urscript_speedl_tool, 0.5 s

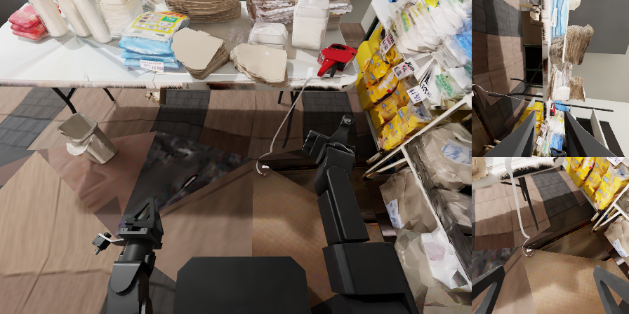R 290 547 356, 31 64 70, 91 0 -41, 99. L -213 523 155, 1 18 98, -1 -98 18, 31. Base. Camera 648, 0 87 50, 100 0 0

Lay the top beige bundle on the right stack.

speedl(in_tool([0.000, 0.000, 0.000, 0.00, 0.00, 0.00]), a=5) # right
rq_move(2) # right
speedl(in_tool([0.000, 0.000, 0.000, 0.00, 0.00, 0.00]), a=5) # left
rq_move(177) # left
set_base([0.048, 0.003, -0.016])
